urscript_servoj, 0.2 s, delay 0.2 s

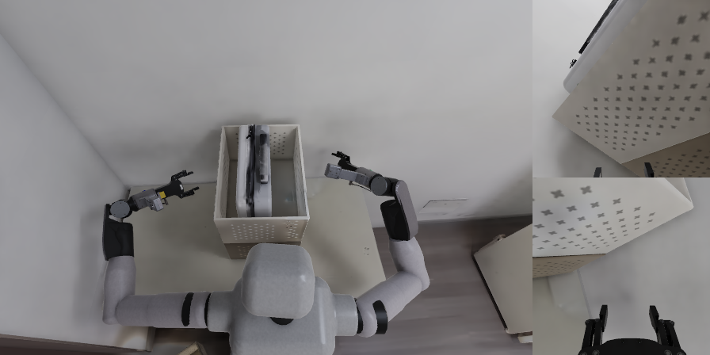R joints 43 49 -14 -107 -8 29 67, 546 -196 387, 72 47 -51, 67 -25 70, 55. L joints -3 67 -10 -82 -40 -33 -67, 461 343 360, 55 -82 -15, -62 -28 -73, 56. Camera -115 29 1286, 54 3 -84, 4 -100 -1
servoj([0.7445, 0.8546, -0.2432, -1.8631, -0.1436, 0.5056, 1.1771]) # right
rq_move(56) # right
servoj([-0.0557, 1.1641, -0.1675, -1.4333, -0.6927, -0.5727, -1.1722]) # left
rq_move(51) # left

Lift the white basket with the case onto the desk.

servoj([1.1729, 0.8451, -0.5822, -1.7352, -0.2086, 0.2468, 1.3159]) # right
servoj([-0.9002, 1.0980, 0.4083, -1.1976, -0.5871, -0.7954, -1.3933]) # left
rq_move(55) # left
